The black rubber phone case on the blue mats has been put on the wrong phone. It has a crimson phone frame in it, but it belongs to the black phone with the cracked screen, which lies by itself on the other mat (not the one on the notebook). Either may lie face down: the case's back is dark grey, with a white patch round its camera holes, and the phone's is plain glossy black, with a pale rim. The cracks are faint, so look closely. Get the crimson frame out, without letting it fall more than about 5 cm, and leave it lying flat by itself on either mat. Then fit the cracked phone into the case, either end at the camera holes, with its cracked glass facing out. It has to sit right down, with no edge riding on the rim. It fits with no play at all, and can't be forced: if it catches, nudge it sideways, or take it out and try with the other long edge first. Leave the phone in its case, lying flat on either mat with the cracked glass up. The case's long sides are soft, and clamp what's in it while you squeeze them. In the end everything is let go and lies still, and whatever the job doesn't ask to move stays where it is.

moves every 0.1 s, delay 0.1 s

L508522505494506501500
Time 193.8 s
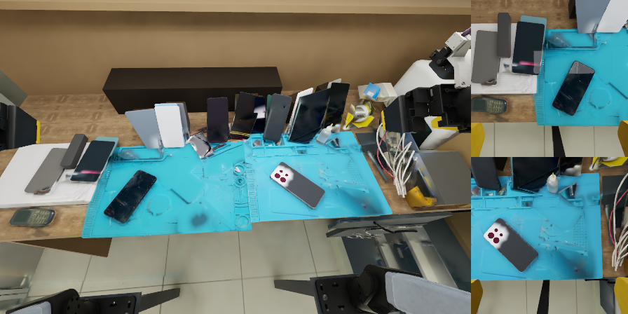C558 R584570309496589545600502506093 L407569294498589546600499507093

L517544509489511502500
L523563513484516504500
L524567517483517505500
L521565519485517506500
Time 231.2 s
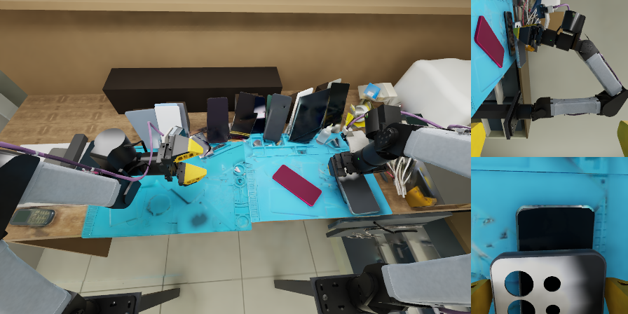C558 R591635322513596526598484509077 L484606306600500506500400500092

R491505521500502496500
R493506518500502497500
R494507516
R495508513
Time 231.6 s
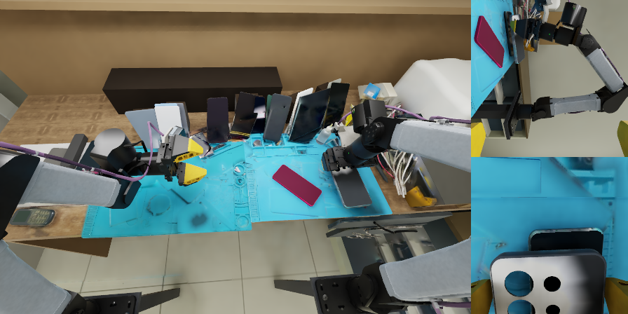C558 R589636326516595526598481507077 L484606306600500506500400500092

R497510511
R497509510
R496511509
R496513507
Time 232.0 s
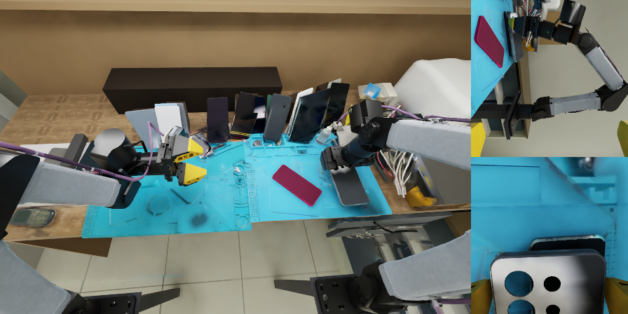C558 R589637327517595526598481506077 L484606306600500506500400500092

R496513506
R496512504
R496511503
R496511502
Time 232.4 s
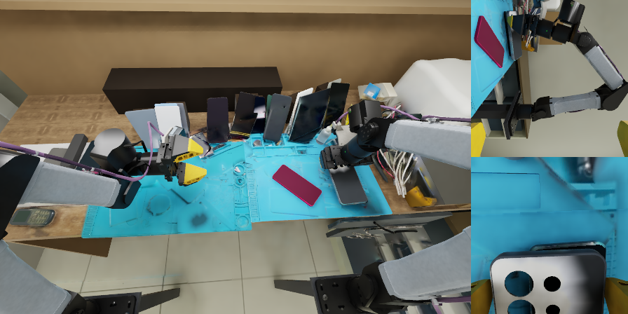C558 R589638329517595528598481506077 L484606306600500506500400500092

R496511501497499499500
R495511501497499499500
R496509501
R498504502
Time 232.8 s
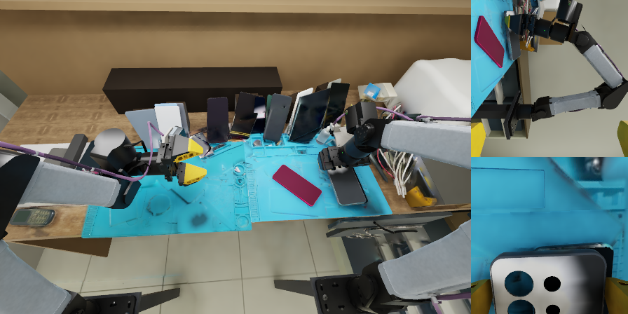C558 R588640328517595526598480507077 L484606306600500506500400500092

R500499503
R500498503
R500498502
R500498502
R500498502
R500499502
R500499502
hold
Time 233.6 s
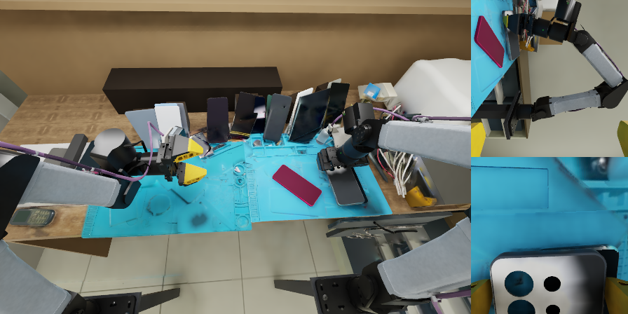C558 R588641329518595525598480507077 L484606306600500506500400500092

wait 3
R503500500
R506500500
R510500500
R512500501
R514500501
R514500501
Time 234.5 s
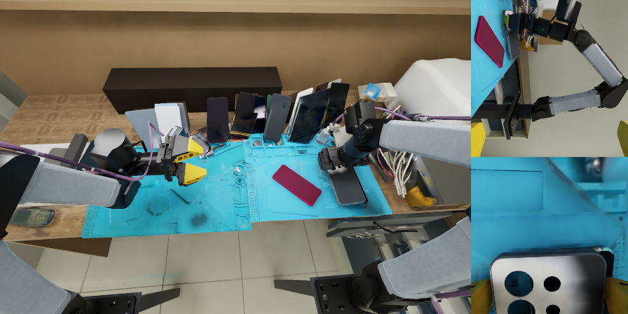C558 R590641329519595525598479506077 L484606306600500506500400500092

R511500501
R509500501500498502500
R508501501500498503500
R508501501500498504500
